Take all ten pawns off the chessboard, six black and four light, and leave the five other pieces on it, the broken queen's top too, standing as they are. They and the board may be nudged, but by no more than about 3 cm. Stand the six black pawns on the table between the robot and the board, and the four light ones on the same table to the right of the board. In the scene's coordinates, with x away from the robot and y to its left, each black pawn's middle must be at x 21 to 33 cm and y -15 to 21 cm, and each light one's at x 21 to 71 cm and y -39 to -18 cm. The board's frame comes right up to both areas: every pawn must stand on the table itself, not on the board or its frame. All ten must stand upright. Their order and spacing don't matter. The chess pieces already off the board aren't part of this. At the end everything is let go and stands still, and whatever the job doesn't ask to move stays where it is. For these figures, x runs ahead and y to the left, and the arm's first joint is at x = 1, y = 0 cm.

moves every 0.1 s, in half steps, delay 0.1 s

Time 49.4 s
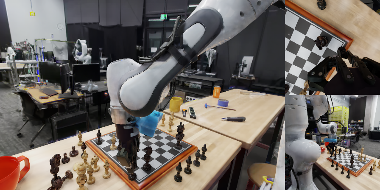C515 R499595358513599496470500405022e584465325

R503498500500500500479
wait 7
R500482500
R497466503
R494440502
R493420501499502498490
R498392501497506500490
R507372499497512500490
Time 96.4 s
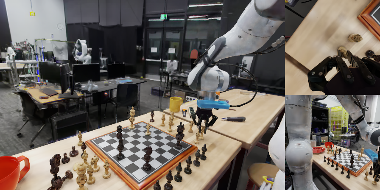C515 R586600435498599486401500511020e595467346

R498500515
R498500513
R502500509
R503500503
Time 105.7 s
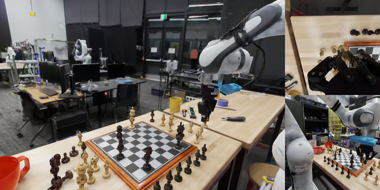C515 R580577414498600498424497435021e612465311

R538616501505494496490
R525594513505494496490
R520576520505494493490
R515558524503494495490
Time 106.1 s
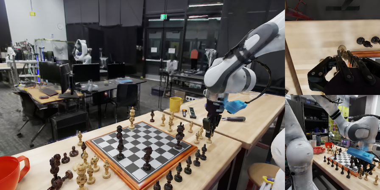C515 R585594411498600499424497435021e611464315

R514548525503494495490
R513532524505494496490
R510520523503494497490
R508512522503494497490
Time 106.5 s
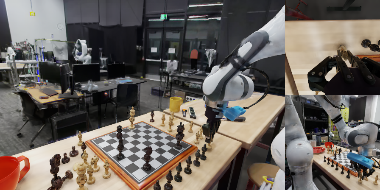C515 R586599411499600499424498435021e608464320

R507506520503494497490
R506504522503494497490
R506504522503494497490
R506504519503496497490
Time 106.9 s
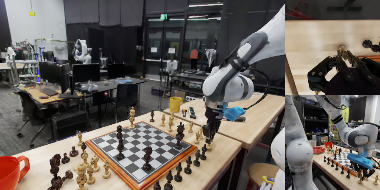C515 R586600412499600499425499434021e608464321

R504504517
R502502511
R501500507
hold
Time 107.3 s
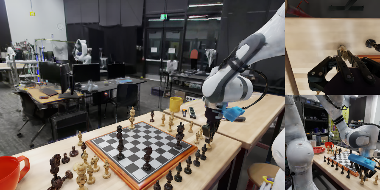C515 R587600414500600500426500433021e608464323

hold
hold
hold
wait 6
R500498497500500500522
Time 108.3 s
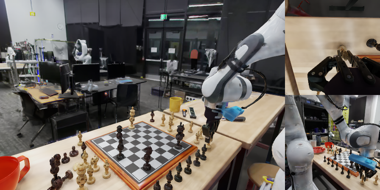C515 R587600414500600500426500433021e607464323

R502496499500500500522
R502494499500500500522
R502492499500500500520
R502472499500500500510
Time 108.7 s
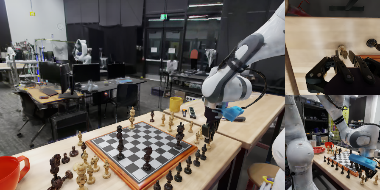C515 R587600414500600500426500432037e607464323

R500452497
R500420497
R500394497
R499368496
